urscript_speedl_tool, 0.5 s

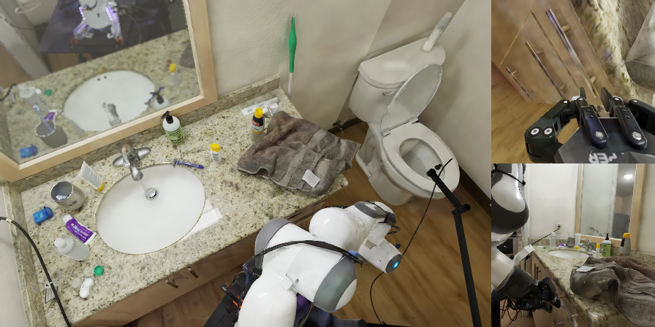R 328 1186 389, -34 65 68, 20 -66 72, 30. Camera 1151, 0 89 45, 100 0 0

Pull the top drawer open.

speedl(in_tool([0.009, -0.025, 0.011, -0.19, 0.05, -0.63]), a=5)
rq_move(166)
